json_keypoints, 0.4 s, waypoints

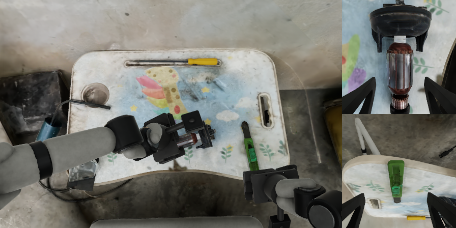R 275 -215 57, 45 5 -89, -11 99 0, 78. L 371 -11 44, 12 -48 -87, -97 -26 1, 61. Camera 126 28 894, 35 -3 -94, -4 -100 2
{"right": {"points": [220.8, -220.5, 163.5, 280.4, -263.4, 56.6, 270.0, -165.7, 56.8]}, "left": {"points": [357.1, 46.2, 148.6, 332.1, -21.5, 44.5, 410.5, -0.4, 43.7]}}

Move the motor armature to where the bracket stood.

{"right": {"points": [220.8, -220.4, 163.6, 280.5, -264.3, 56.7, 269.9, -164.5, 56.9]}, "left": {"points": [360.3, 34.8, 128.4, 335.6, -33.2, 24.4, 414.1, -12.5, 23.9]}}
